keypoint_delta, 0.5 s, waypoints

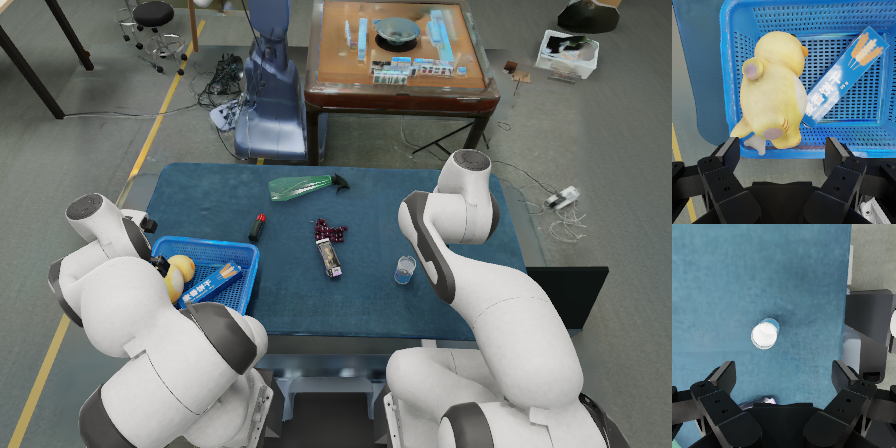R 266 838 511, 0 100 4, -4 4 -100, 85. L -492 919 462, -3 100 7, 99 4 -13, 76. Camera 1157, 1 83 56, 100 -2 0

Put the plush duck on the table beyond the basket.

L484578499502501508492500488
